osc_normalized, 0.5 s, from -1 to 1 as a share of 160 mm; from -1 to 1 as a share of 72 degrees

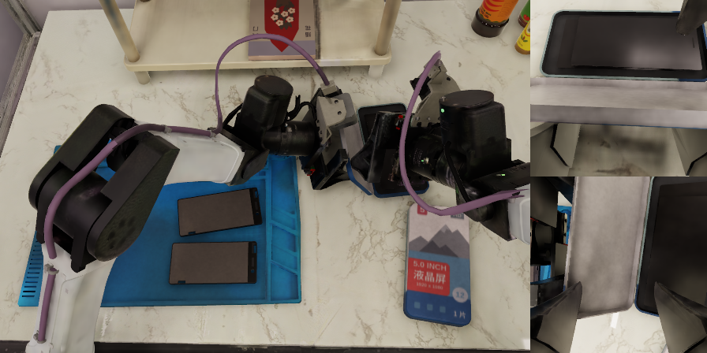R 346 -132 79, 66 45 -60, 25 -88 -39, 75. L 393 -89 18, 18 -92 -36, -98 -19 0, 86. Camera 1 1 701, 45 6 -89, 3 -100 -5

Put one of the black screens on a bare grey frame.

[-0.003, 0.015, 0.006, 0.001, -0.002, 0.004, -0.76, 0.006, 0.004, -0.003, -0.001, 0.000, -0.001, -1.00]
